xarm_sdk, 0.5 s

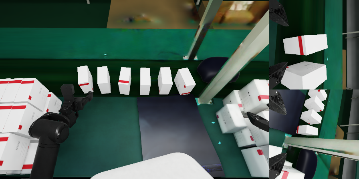R 372 -452 340, 76 28 -59, 36 -93 1, 92. L 566 336 112, 84 8 -54, 6 -100 -5, 88. Camera 152 17 856, 50 0 -87, 1 -100 0
right.set_servo_cartesian([371.9, -451.8, 339.9, 179.2, -53.9, 21.6])
right.set_gripper_position(850)
left.set_servo_cartesian([565.9, 335.8, 112.0, -174.8, -57.0, -0.7])
left.set_gripper_position(810)

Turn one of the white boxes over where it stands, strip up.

left.set_servo_cartesian([601.4, 330.8, 96.1, -179.9, -54.3, 13.0])
